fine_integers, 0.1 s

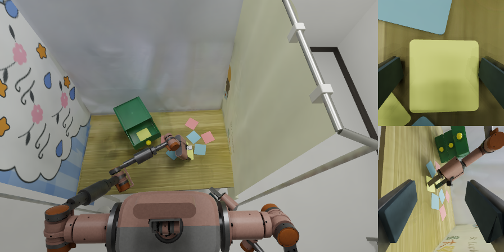R 169 -200 180, 72 63 -28, 43 -8 90, 47. L 453 -81 18, -2 -41 -91, -99 -9 6, 77. Camera -8 -49 1373, 44 -3 -90, -2 -100 2
16894,-20032,17972,13009,19022,16696,4725,45313,-8073,1820,20669,-18714,3796,7731

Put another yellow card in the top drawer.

16788,-19703,17995,13001,19049,16773,4714,45082,-8108,1723,20690,-18716,3719,7800
